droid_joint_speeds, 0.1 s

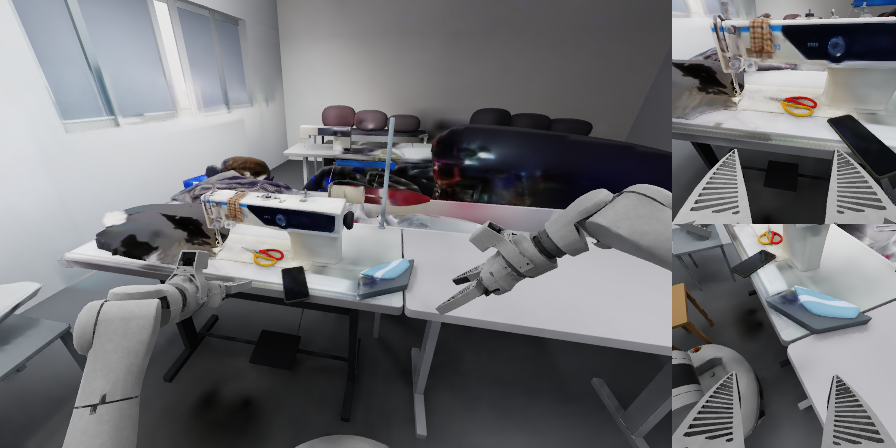R joints -49 -67 -14 -111 26 -58 58, 398 -263 109, 34 46 -82, 80 -60 0, 119. L joints 73 4 -14 -129 12 67 -27, 471 328 83, 85 -3 -53, -4 -100 0, 119. Base. Camera -123 24 581, 89 0 -46, 0 -100 0

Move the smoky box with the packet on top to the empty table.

[0.00, 0.00, 0.00, 0.00, 0.00, 0.00, 0.00, 0.01, 0.00, 0.00, 0.00, 0.00, 0.00, 0.00, 0.00, 0.00, 0.044, -0.022, 0.04]
